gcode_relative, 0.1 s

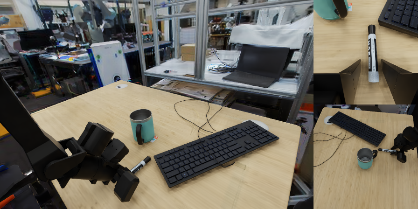R 389 -38 14, 62 -5 -78, -9 -100 -1, 38. Camera 212 -351 430, 66 59 -47, 63 -77 -9

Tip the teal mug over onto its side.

G91 G1 X0.3 Y0.4 Z1.1 A0.0 B0.0 C0.0 S38.7
